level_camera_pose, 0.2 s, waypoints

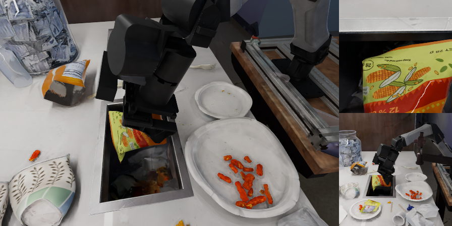R -27 327 255, -42 91 -4, -15 -2 99, 62. Camera 355, 0 74 68, 100 0 0
R493582314458591496485498599062

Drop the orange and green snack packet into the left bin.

R491581312455589494485499599040
